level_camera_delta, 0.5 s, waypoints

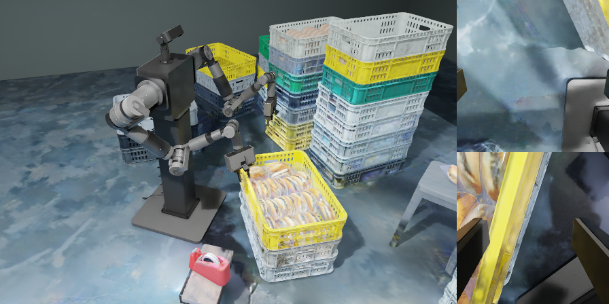R 85 1127 1410, 20 97 -16, -87 10 -49, 46. L 263 1072 1913, 2 100 -4, -35 -3 -94, 80. Camera 1618, 0 56 83, 100 0 0

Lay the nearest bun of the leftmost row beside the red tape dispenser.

R575534603525520522499 L500500500500500500500
